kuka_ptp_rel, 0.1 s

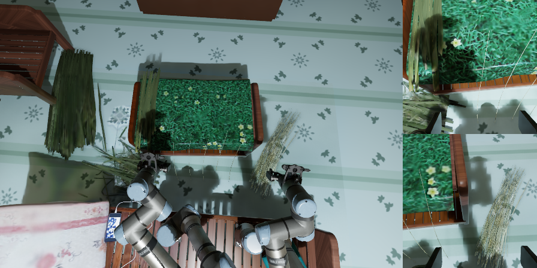R joints -73 -53 -111 -77 80 16, 373 -310 439, 50 -2 -86, -3 -100 0, 88. L joints -45 -54 -110 -86 70 42, 377 298 429, 48 0 -88, -1 -100 0, 87. Camera 232 66 1497, 27 2 -96, 8 -100 0

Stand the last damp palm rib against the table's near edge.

END
